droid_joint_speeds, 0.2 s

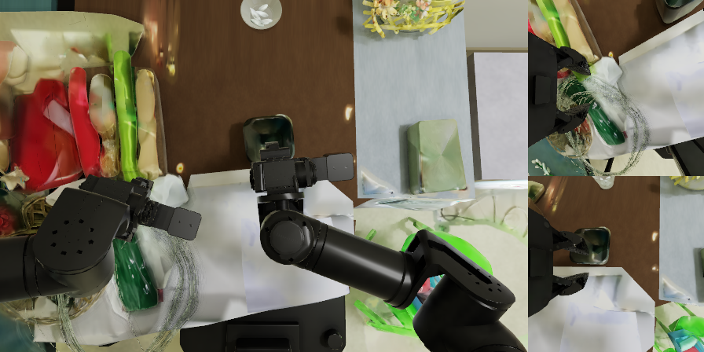R joints -34 -14 72 -93 -121 -64 -78, 408 -21 85, 21 2 -98, -97 -10 -21, 45. L joints -73 56 -113 -128 -14 65 -66, 302 265 120, -6 19 -98, -95 29 12, 69. Camera 301 -1 852, 11 0 -99, 0 -100 0

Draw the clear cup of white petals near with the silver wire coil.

[0.01, 0.00, 0.00, 0.03, -0.03, 0.02, 0.05, 0.53, 0.04, -0.01, 0.00, 0.04, 0.00, -0.02, 0.04, 0.26]
